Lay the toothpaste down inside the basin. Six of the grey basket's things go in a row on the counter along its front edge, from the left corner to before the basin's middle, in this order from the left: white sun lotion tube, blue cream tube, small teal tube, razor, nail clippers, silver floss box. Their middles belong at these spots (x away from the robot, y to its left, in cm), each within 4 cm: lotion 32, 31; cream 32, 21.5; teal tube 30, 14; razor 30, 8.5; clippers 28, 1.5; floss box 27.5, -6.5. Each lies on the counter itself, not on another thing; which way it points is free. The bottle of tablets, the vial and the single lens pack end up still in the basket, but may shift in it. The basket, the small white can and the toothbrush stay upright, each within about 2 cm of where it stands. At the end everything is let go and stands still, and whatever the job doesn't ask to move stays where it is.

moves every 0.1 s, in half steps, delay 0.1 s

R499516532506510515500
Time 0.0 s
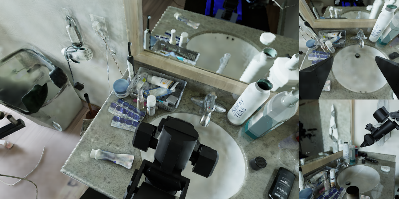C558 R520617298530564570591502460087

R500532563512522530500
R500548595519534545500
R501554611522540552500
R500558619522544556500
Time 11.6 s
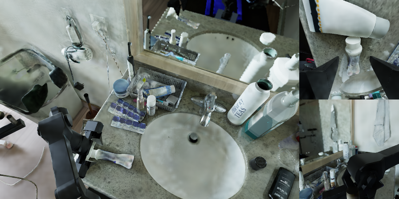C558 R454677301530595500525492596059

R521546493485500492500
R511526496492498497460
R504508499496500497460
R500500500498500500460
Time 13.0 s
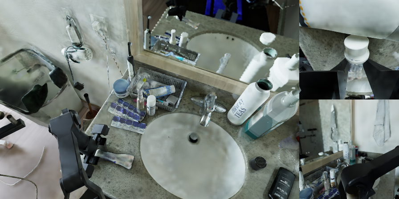C558 R457683300534594493525498597022

R500434502521500511490
R500440502519500509490
R500466500511500506490
R500488500
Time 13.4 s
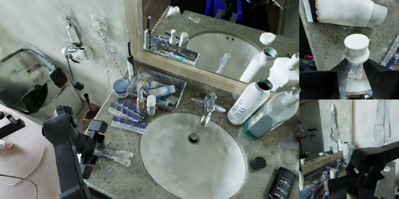C558 R457671300528596505526488596022

hold
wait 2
R531490509500502498490
R562482518500506498490
R595472525504508499490
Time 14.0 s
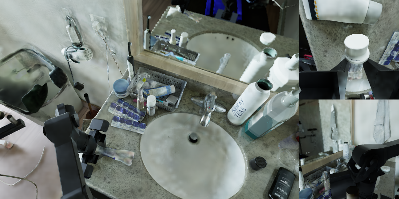C558 R463670302528596505527487595022

R613466530506508499490
R626476523501510496490
R627488518497510493490
R628502510491510495490
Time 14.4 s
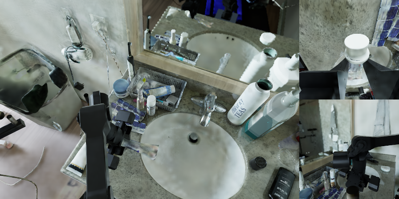C558 R487665306530595503533486593022

R627510505489510494490
R627514501486510496490
R625516501486508496490
R603548500484506498490
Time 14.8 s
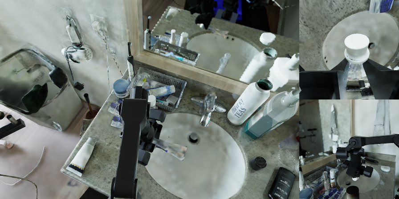C558 R512668307532594493539494592022

R582580496484504500490
R539610494490502500490
R511624494
R499622494
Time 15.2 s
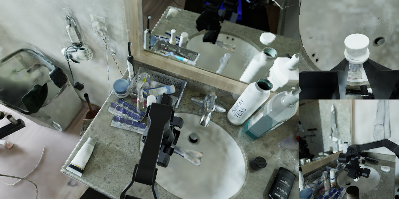C558 R522688306532593485541500591022

R499616494
R505590493
R509570493
R515556494
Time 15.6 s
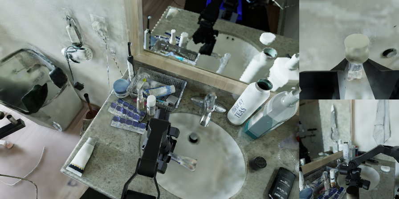C558 R523706305533593486541499591022

R517554493
R519550493
R517548493
R511528496500500500534
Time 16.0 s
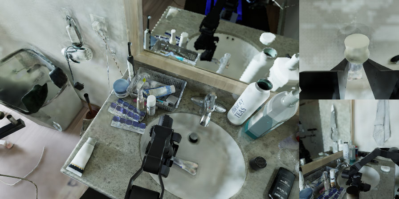C558 R526717303532594486541500591022

R503510496500500500534
R501504496498500500530
R500502498500500500509
hold
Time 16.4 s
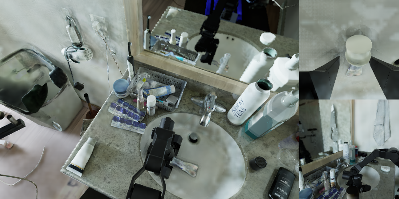C558 R527718302532593485541500591055

hold
hold
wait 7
R491474505
R480446509
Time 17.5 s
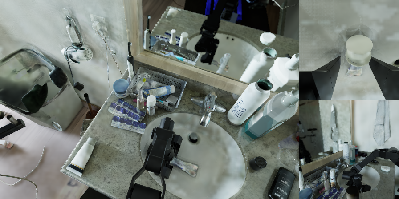C558 R526717303533593486541499591055

R474414514
R472400514
R490388515
R504386513
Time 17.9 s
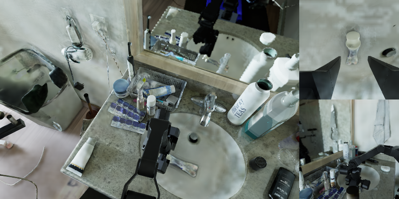C558 R521698306533593486541500591055

R517386511502502500500
R517388511502504500500
R512392524524530500505
R509396536546556501505
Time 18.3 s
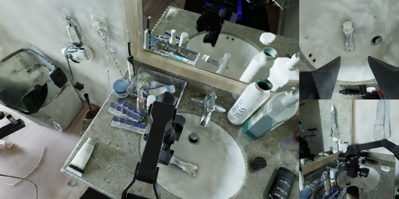C558 R525675308532594488546496588057

R503414545564580506510
R499430548569586511506
R496442550570588517510
R498444550571588523505
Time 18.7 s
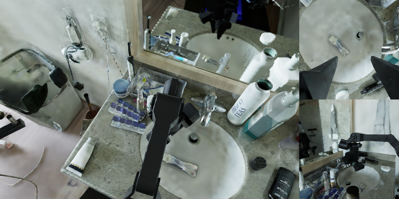C558 R525660318528595515587468538069

R496444550570584531511
R496446550569582535506
R496454564567576541510
R494458576568570545505
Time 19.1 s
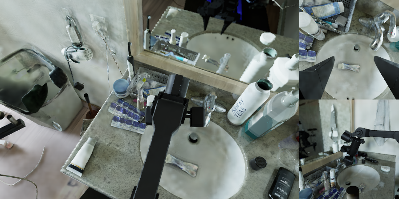C558 R525650329526587543594487470082

R496480594559556539500
R496502607547542534500
R497516611538530526500
R498522607535526526500
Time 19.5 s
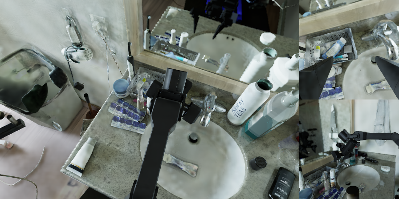C558 R524650349525574563578523442086

R499516585528520518500
R498512562520514515500
R499504530509508507500
R500500510
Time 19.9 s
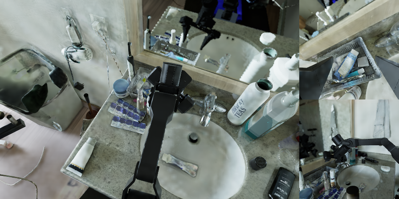C558 R524653363525567570568539439086

hold
hold
hold
R525516496489496482500
R550532491475494464500
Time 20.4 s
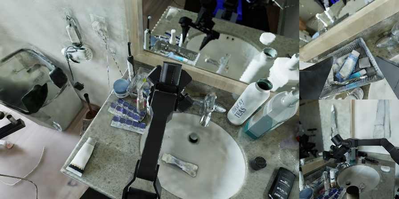C558 R525653363526567569570536438086

R571550487461492450492
R577554486454490446492
R560564505468494461500
R536570528485498477500
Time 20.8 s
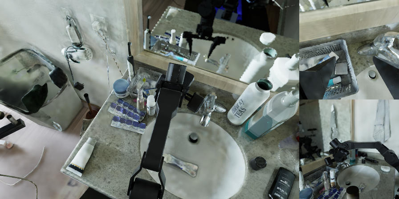C558 R539664360546572552580493440080

R522572544495496483500
R515564547495488479500
R502540539495480481500
R489524531494478485500
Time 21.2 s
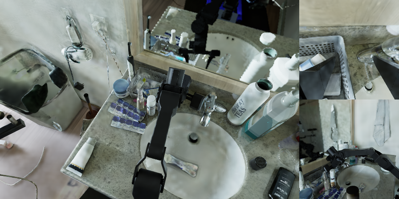C558 R542677369550568554582482446078

R476510525497480493500
R470504524502484502500
R466504521505484509506
R466502521506482511506
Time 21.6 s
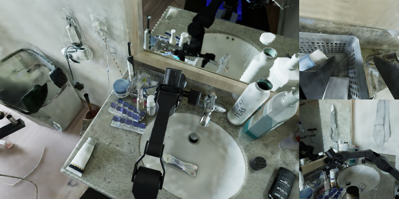C558 R537678373543567560588482457080

R469506519506482513505
R469506519506484513500
R487492506505492507500
R505476493
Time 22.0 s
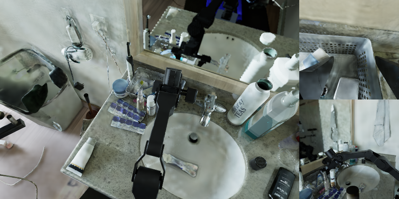C558 R532679377532568566593491465084

R506448489506500499500
R501424492510502498500
R499428494510502498500
R497442495510500498500
